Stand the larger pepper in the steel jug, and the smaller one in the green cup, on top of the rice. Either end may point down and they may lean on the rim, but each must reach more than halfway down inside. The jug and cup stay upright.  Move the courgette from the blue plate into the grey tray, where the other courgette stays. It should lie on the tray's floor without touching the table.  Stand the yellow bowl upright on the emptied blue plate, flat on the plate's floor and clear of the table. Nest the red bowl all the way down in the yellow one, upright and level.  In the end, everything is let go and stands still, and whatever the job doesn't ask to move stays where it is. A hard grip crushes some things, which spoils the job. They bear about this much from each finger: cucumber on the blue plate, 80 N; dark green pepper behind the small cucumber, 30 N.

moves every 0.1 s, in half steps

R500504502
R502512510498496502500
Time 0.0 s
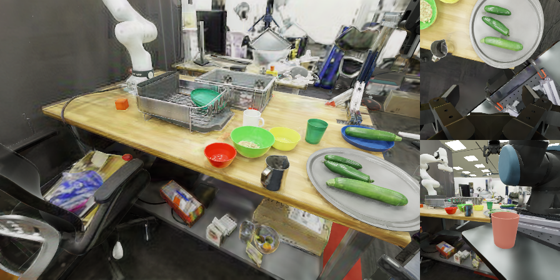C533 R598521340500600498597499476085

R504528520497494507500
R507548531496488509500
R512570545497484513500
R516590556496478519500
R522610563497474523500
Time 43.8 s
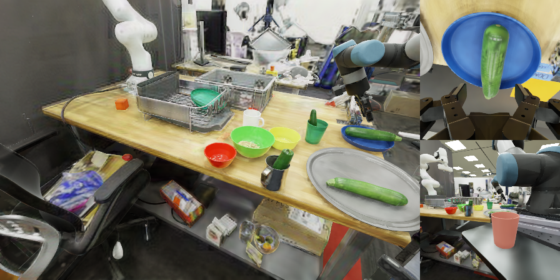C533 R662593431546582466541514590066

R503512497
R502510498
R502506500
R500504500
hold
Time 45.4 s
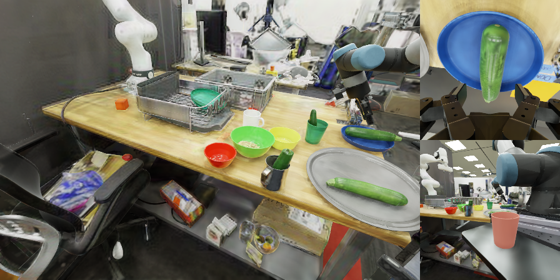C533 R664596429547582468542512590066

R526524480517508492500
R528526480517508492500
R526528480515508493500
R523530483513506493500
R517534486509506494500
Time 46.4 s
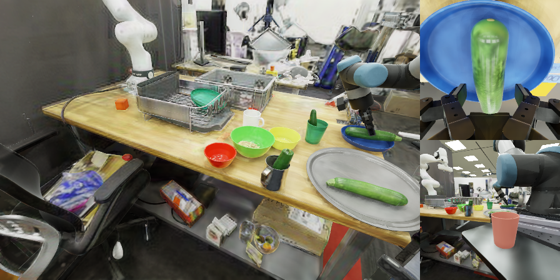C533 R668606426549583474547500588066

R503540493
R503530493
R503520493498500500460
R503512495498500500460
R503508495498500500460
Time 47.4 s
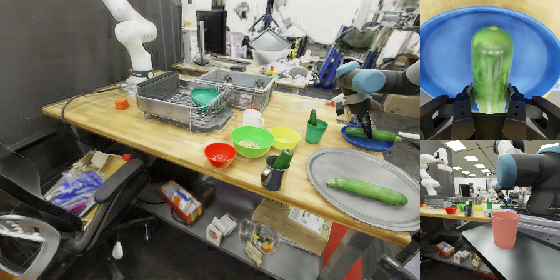C533 R668610426549583474547500588039

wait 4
R500490498
R500480498
R500470498
R500460498
R500452500
R500448502
R500444502
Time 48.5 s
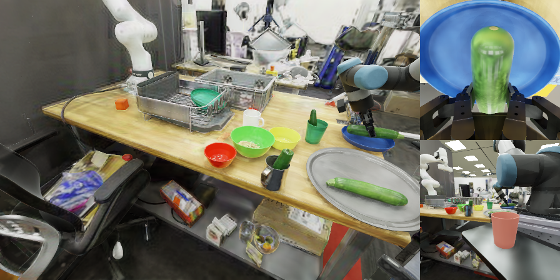C533 R669606425549583473547501588039

R500444502
R500442502
R500442500
R502442500
R502442498
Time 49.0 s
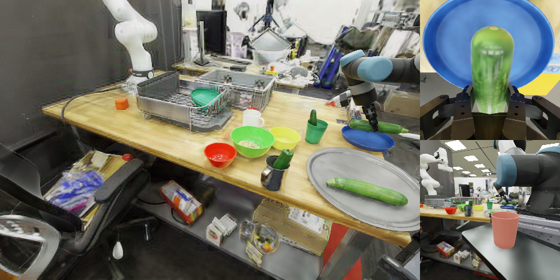C533 R669600425549583473547501588039

R502442498
R503442497
R502454498
R502464500
R500474502
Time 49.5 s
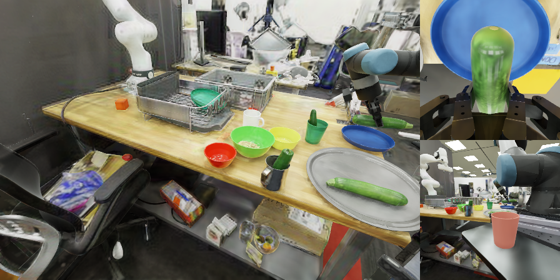C533 R669595424549583473547501588039

R500480502
R500482502
R500484502
R500488502
R500494502
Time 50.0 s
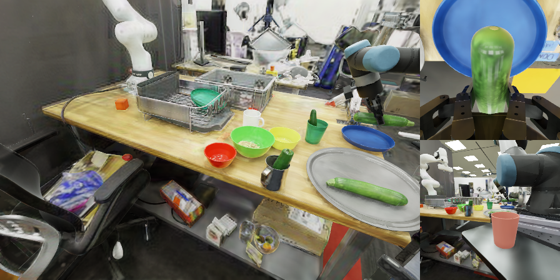C533 R669592424549583474547500588039

hold
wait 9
R476502483500502500490
R418502434500508502490
R346500364500516502490
R282496285500522502490
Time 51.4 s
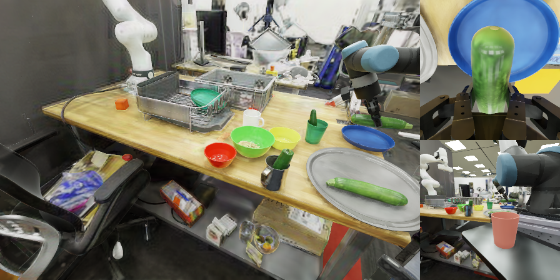C533 R661593418548583472550500587039

R311494308500520502490
R361494350500514502490
R359496320500516500490
R360496297500518498490
R385496328500516498490
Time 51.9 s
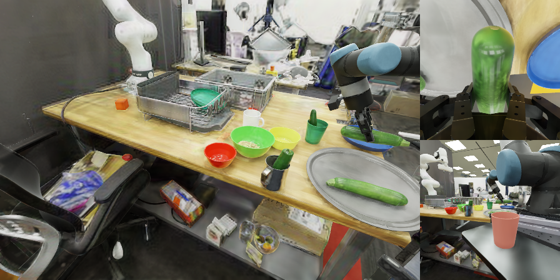C533 R637593390545583468558500582039

R403496343500514498490
R438496395500510498490
R461496433
R477496462
R487496478
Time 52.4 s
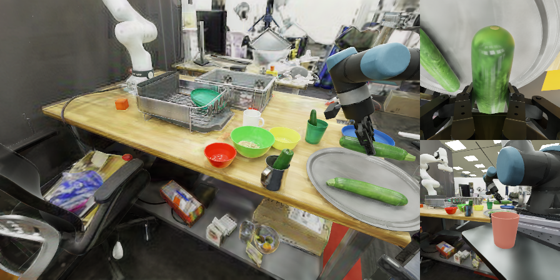C533 R628592375544583465562500579039

R491496488
R494496493
R497498497
hold
hold
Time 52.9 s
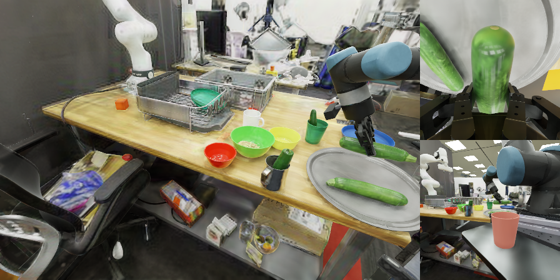C533 R627592374544583465562500578039

R503500503
R503500503
R503500503
R503500503
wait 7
R498512498
R498524500
R498532500
R500540498
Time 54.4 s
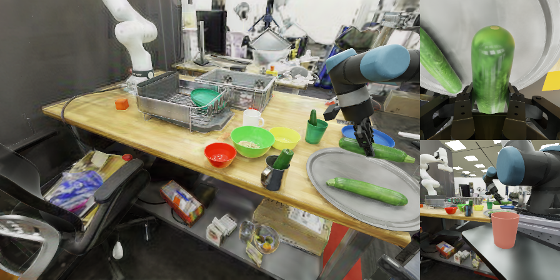C533 R627594375544583465562500578039

R499544496
R499546496
R499546496
R499546496
R499546496
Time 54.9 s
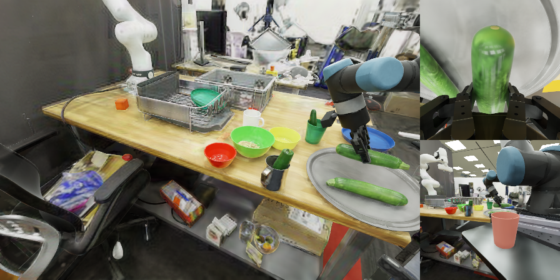C533 R627600375544583466562500578039

R499546494
R499546494
R499546494
R499546494
R499546496
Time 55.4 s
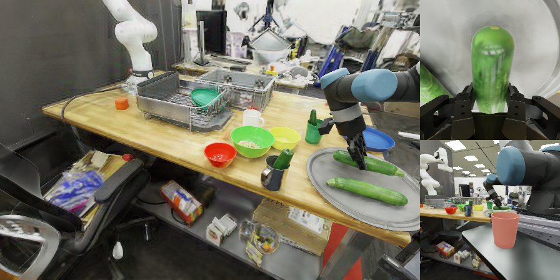C533 R627607375544583466562500578039

R499536496
R499526496
R499516496498500500523
R499508494498500500523
R499504496498500500523
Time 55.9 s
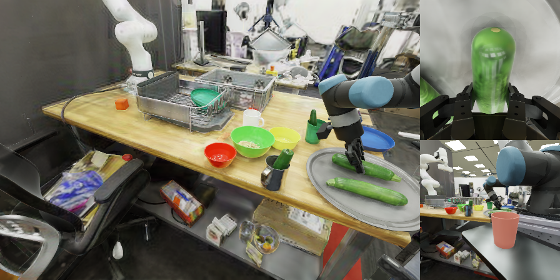C533 R627611375544583465562500578042

R499502496500500500523
R499500496500500500517
hold
hold
hold
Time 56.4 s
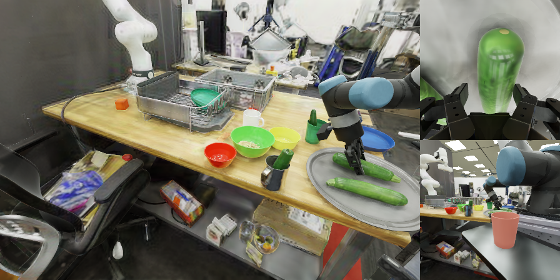C533 R627611374544583465562500578062

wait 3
R498496502
hold
R498488502
R498478502
R498468500
R500462502
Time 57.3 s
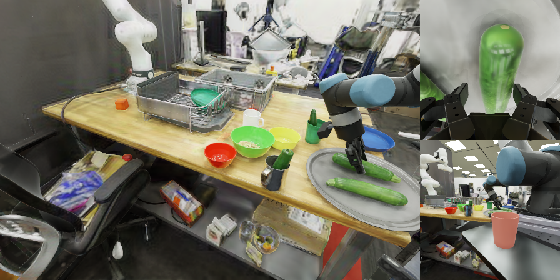C533 R627609374544583465562500578062

R500458502
R500458502
R500456502
R500456502500498502500
R499456504505494505470
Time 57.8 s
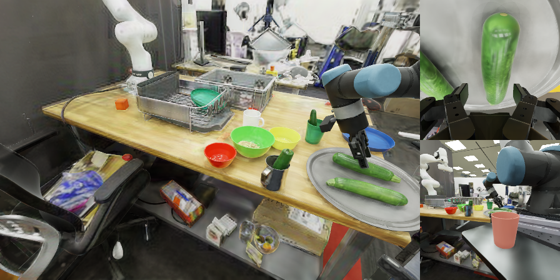C533 R627603374544583465562500579062

R499456504510490508470
R499464504517480515470
R501474504525474521490
R501484504532468526485
R501492504535466529500
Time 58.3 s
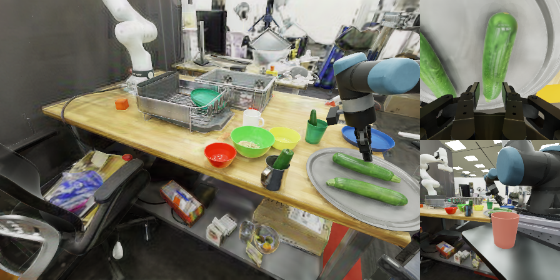C533 R626598374540589478554497584032

R501496504527472523500
R503498503519480514500
R502498502512488508500
R502500502505494503500
hold
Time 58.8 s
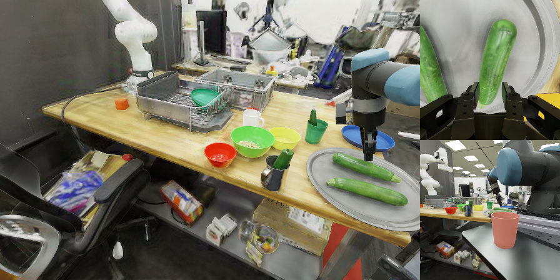C533 R626597375534594491545492589032

hold
hold
hold
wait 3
R474502520507496505500
R400504569521484514500
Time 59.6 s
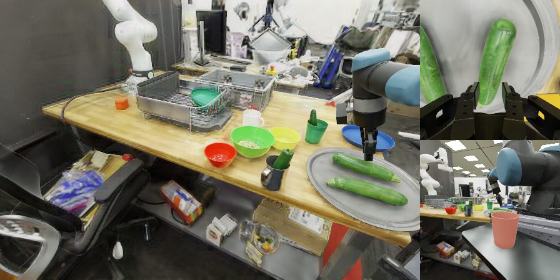C533 R626597375533594492545492589032

R297504622538468526500
R310504613534470523500
R231500630544458533500
R287500593532466526500
R249494589535460531500
